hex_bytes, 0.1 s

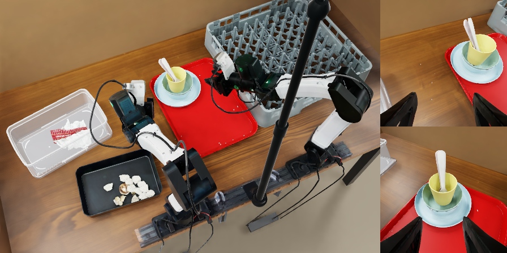R 70 1082 847, -74 44 51, 56 0 83, 40. L -171 1072 740, 1 51 86, 100 -1 -1, 59. Camera 1282, 0 86 51, 100 0 0

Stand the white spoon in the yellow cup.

80080080080080080096380080080080080080060A
